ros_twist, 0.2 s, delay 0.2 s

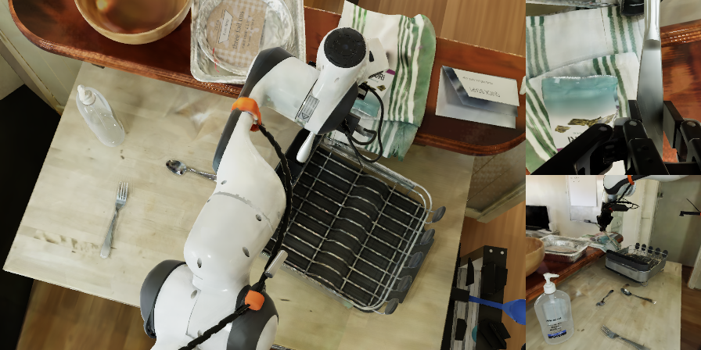R 800 -126 287, 24 -1 -97, 23 97 5, 21. Camera 221 -96 1518, 28 6 -96, 22 -98 0

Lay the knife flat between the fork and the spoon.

twist: {linear: {x: -0.056, y: 0.102, z: -0.004}, angular: {x: 0.04, y: 0.37, z: 0.12}}
gripper: {position: 0.000}
